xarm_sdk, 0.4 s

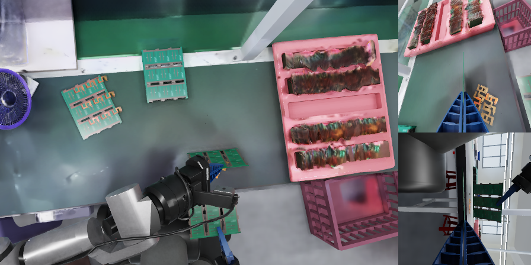R 46 -149 11, 95 27 -16, 16 1 99, 1. L 238 -130 109, 31 -73 -60, -92 -8 -38, 1. Camera 293 6 862, 5 -11 -99, 0 -99 11
right.set_servo_cartesian([46.2, -148.5, 11.1, 99.2, -1.8, 105.6])
right.set_gripper_position(10)
left.set_servo_cartesian([237.9, -129.6, 108.7, -148.0, -44.6, -108.5])
left.set_gripper_position(11)

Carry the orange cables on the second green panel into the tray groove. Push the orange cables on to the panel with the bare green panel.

right.set_servo_cartesian([46.9, -147.0, 11.3, 99.0, -1.9, 105.6])
right.set_gripper_position(0)
left.set_servo_cartesian([238.0, -129.8, 109.5, -148.0, -44.8, -108.4])
left.set_gripper_position(0)
